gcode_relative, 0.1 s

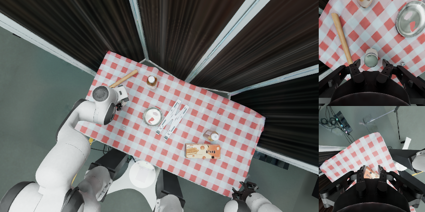R 328 -493 244, 0 0 -100, -86 50 0, 42. L 515 304 109, -1 1 -100, -71 -70 0, 72. Camera 531 37 1143, 4 2 -100, 37 -93 0

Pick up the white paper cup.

T1 G91 G1 X0.0 Y0.0 Z0.0 A0.0 B0.0 C0.0 S41.6
T2 G91 G1 X-0.1 Y0.1 Z-2.2
